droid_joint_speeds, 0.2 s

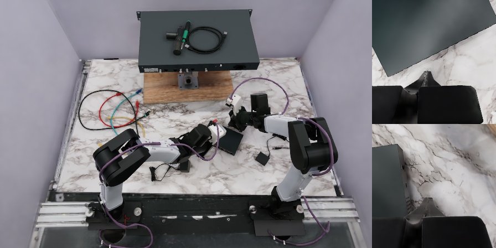R joints 9 101 47 4 -32 -33, 369 -170 28, 45 61 -65, 80 -59 0, 0. L joints -56 107 52 15 -2 -2, 255 -61 23, 45 -60 -66, -81 -59 -1, 0. Camera -156 40 965, 49 -1 -87, -2 -100 0

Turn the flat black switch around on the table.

[0.00, 0.01, 0.00, 0.01, 0.00, 0.00, 1.00, 0.01, 0.00, 0.00, 0.00, 0.01, 0.00, 1.00]
